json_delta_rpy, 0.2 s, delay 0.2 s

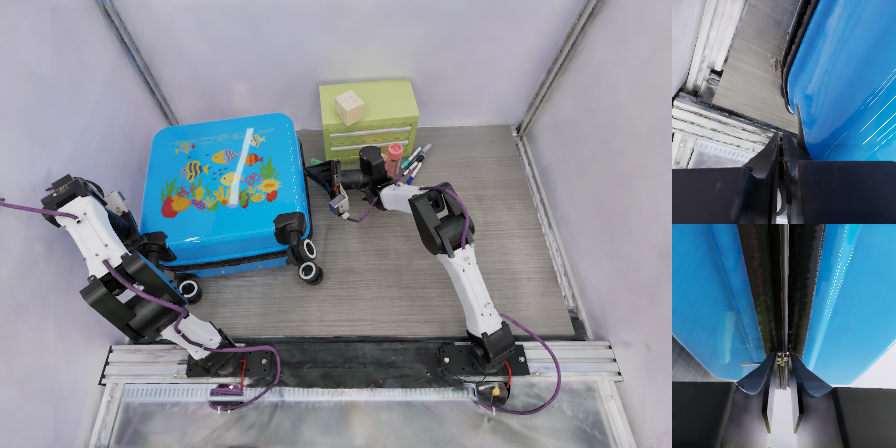R 489 115 116, -5 100 -6, 1 6 100, 11. L 208 491 177, 16 3 -99, 51 -86 5, 0. Camera -154 9 951, 50 3 -87, 0 -100 -4

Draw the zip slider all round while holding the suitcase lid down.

{"right": {"position": {"x": -0.5, "y": 0.0, "z": 0.0}, "grip": 0.00}, "left": {"position": {"x": -3.1, "y": -2.2, "z": -0.3}, "rotation": {"roll": 0.4, "pitch": -0.8, "yaw": 1.5}}}
